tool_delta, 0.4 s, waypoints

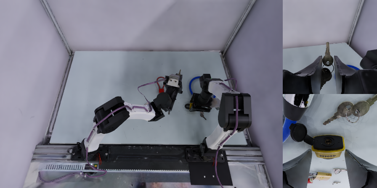R 307 941 469, 0 100 -2, -21 -2 -98, 57. L 188 710 526, 35 -27 90, 90 -17 -40, 19. Camera 966, 0 86 51, 100 0 0

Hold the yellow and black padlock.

R499499506500500500499 L500500500500500500481
